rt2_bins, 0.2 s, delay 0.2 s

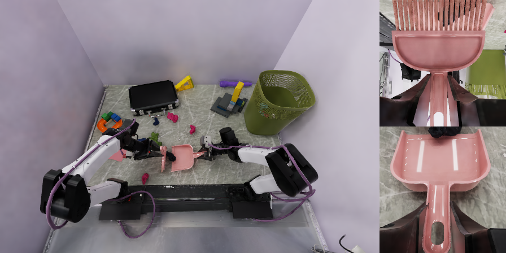R 188 -64 54, 0 91 -40, 100 1 3, 26. L 172 128 126, -2 -61 -79, 100 -2 -1, 22. Camera -122 7 858, 52 -3 -86, -2 -100 2

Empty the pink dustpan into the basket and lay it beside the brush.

0 128 128 128 128 128 128 255 133 113 134 119 125 122 255
